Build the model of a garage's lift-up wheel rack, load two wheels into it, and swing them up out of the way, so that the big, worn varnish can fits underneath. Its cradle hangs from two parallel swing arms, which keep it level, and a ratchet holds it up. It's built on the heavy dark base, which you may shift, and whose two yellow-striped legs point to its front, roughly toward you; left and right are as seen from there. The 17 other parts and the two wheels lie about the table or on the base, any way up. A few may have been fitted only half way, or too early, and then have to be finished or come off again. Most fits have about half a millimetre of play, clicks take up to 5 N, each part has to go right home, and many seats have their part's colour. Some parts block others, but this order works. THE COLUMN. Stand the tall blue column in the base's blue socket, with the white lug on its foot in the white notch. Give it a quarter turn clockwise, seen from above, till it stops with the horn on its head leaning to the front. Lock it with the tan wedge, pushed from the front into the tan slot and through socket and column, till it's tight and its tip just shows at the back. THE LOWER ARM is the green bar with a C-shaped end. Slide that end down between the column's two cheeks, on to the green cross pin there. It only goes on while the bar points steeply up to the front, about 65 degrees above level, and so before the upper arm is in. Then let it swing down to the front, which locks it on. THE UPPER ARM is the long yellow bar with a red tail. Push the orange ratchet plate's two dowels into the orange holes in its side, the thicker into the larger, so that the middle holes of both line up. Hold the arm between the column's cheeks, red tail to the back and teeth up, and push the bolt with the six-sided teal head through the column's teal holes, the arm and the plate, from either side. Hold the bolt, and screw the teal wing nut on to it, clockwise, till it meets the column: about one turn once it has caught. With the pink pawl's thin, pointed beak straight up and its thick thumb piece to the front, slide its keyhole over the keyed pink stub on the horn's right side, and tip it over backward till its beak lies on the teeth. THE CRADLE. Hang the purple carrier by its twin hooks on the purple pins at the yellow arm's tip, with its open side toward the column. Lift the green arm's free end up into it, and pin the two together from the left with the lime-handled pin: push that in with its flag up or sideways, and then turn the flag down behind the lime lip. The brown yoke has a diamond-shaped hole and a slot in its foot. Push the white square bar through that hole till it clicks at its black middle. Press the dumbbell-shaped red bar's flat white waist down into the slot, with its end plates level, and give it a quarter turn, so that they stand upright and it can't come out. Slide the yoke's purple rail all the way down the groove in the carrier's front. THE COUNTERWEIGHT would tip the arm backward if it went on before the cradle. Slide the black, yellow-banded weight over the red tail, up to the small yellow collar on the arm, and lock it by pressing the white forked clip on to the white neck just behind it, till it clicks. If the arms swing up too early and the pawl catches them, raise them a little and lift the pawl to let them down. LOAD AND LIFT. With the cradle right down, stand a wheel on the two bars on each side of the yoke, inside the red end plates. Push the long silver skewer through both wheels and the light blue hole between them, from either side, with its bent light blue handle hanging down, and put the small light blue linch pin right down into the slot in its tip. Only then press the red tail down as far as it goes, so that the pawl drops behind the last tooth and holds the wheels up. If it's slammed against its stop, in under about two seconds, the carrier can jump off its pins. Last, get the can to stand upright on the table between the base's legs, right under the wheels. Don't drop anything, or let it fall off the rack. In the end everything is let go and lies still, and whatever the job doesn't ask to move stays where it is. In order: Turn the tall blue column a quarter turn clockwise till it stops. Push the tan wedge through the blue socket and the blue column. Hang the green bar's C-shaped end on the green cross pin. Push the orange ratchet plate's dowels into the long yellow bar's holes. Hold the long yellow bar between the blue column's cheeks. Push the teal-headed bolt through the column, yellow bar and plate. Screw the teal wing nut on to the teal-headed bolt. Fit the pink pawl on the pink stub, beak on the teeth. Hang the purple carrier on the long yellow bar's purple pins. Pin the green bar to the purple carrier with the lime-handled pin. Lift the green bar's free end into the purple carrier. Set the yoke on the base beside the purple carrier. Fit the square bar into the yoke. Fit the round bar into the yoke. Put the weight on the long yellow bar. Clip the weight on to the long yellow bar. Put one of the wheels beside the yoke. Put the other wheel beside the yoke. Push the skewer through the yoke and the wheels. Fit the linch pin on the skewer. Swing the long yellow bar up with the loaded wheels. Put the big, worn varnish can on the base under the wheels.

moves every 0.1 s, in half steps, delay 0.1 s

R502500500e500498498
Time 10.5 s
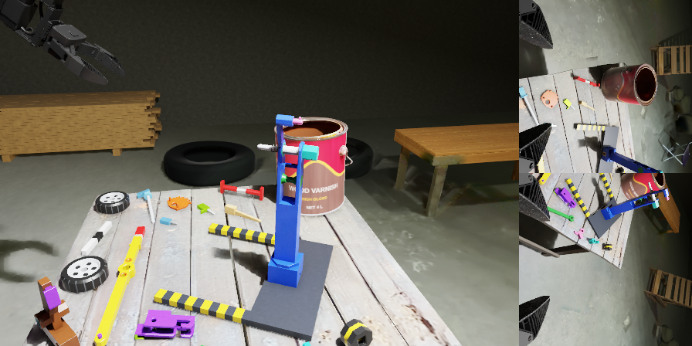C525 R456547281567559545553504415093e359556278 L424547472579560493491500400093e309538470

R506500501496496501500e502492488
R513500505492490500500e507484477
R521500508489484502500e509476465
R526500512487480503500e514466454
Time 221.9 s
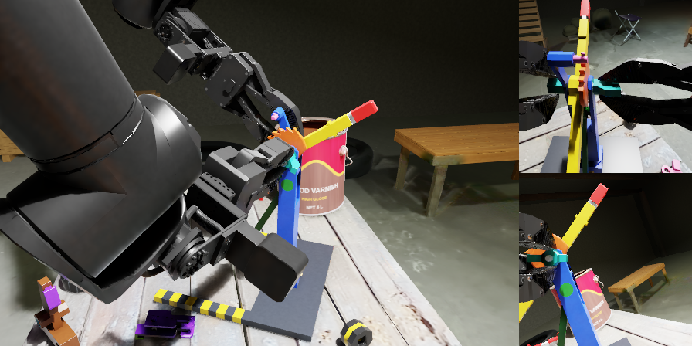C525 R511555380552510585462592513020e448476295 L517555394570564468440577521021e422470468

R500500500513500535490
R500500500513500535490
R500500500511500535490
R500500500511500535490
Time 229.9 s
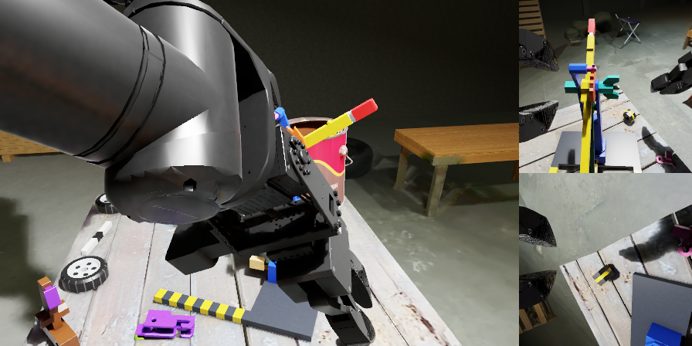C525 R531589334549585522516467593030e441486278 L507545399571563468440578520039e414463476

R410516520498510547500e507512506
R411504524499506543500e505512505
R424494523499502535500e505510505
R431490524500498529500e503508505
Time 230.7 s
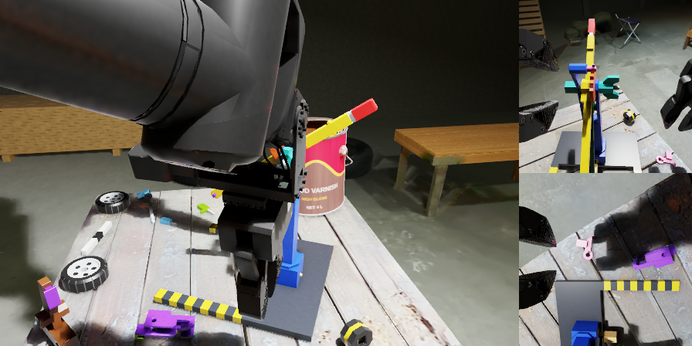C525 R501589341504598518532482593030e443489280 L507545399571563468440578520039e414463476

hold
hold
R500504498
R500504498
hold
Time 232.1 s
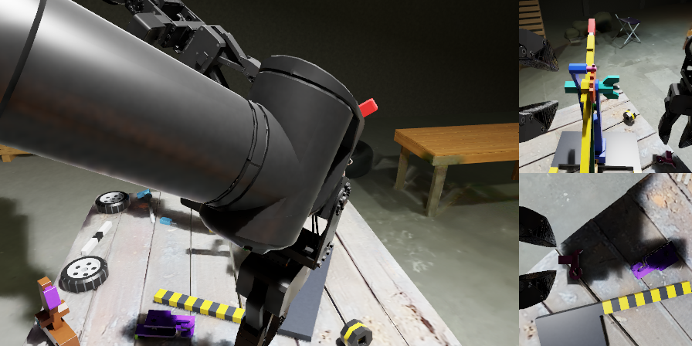C525 R499607337484598508551501586030e450501293 L507545399571563468440578520039e414463476

hold
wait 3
R500502500
R500504500
R500504502
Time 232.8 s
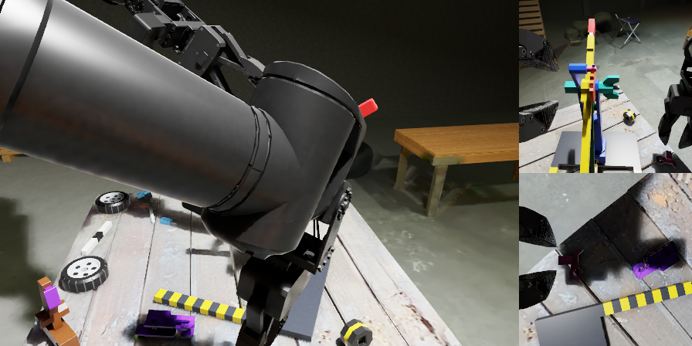C525 R499608337484598509552501586030e450501293 L507545399571563468440578520039e414463476

R498506502500500498500
R498506500
R496506497
R500504500
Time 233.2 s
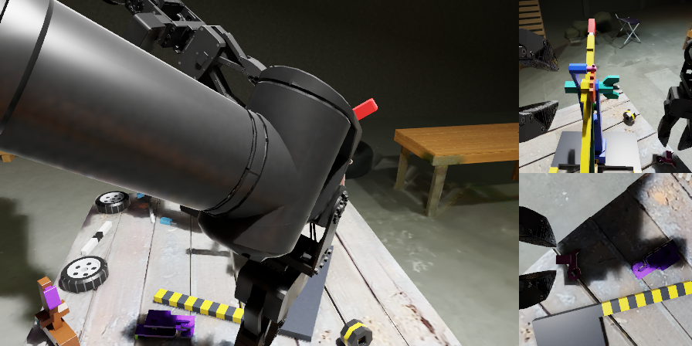C525 R499609338484598509552500586030e450501293 L507545399571563468440578520039e414463476

R500504500
R498506500498500498500
R498508500
R496506499
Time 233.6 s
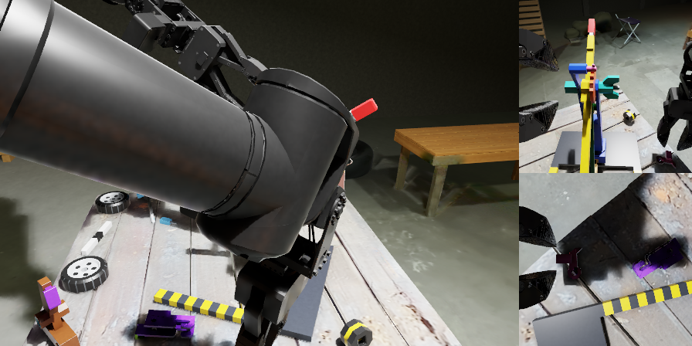C525 R499610338485599509552500586030e450501293 L507545399571563468440578520039e414463476

hold
R500504498500498498500
R500504498
R498506500
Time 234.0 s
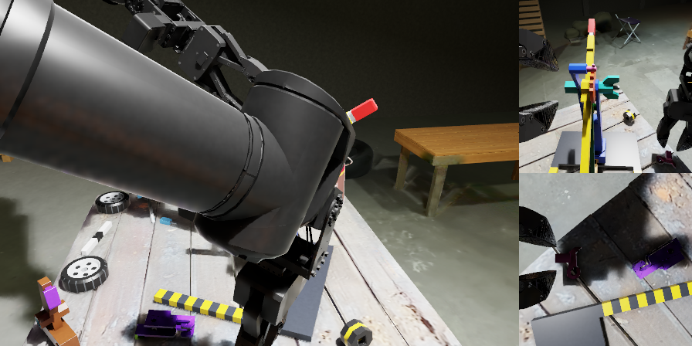C525 R499610338486599509551500586030e450501293 L507545399571563468440578520039e414463476

R496506499
R496508499
R498506500
R498508500500500498500
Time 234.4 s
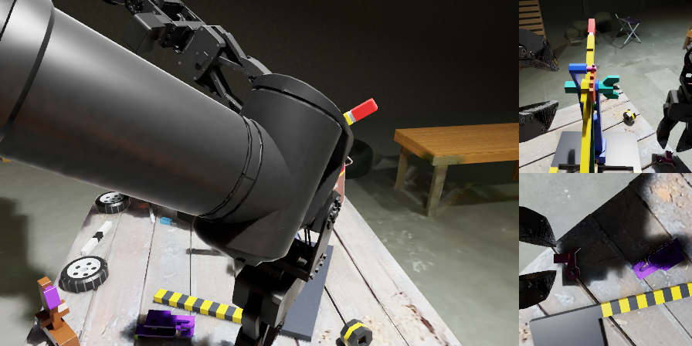C525 R499611338486599509551499586030e450502293 L507545399571563468440578520039e414463476

R500506500
R496506499
R498506500
R496508499
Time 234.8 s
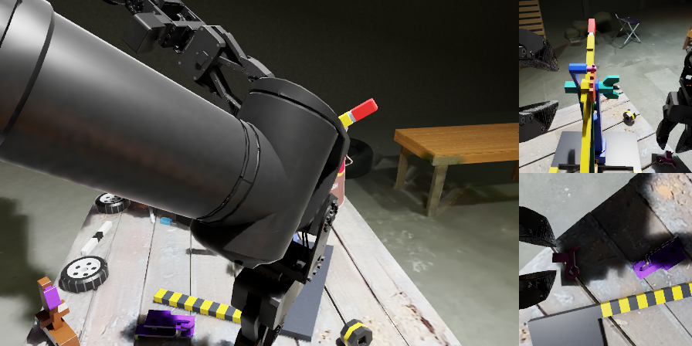C525 R499612339487599509551498586030e450502293 L507545399571563468440578520039e414463476

R496506499
R498506500
R498506500
R498506500
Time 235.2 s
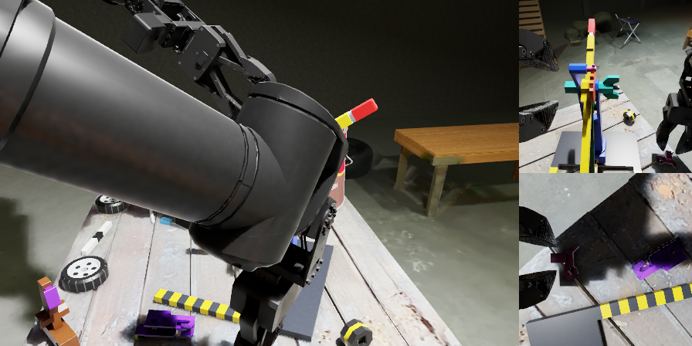C525 R498613339487599509551499586031e450502293 L506545399571563468440578520039e414463476

R498506498
R498508500
R500508500
R500506498
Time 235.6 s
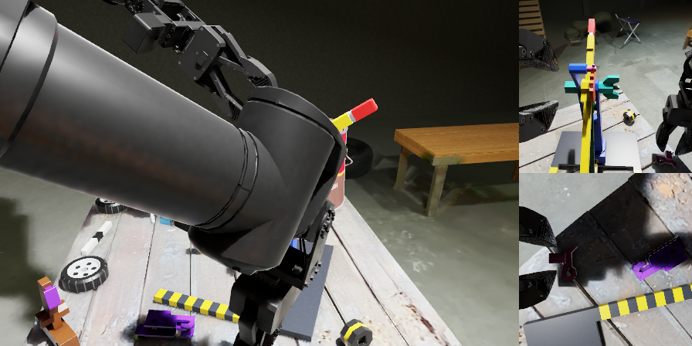C525 R498614339487599509551499586031e450503293 L506545399571563468440578520039e414463476

R500506498
R498506500
R498508500
R498508500
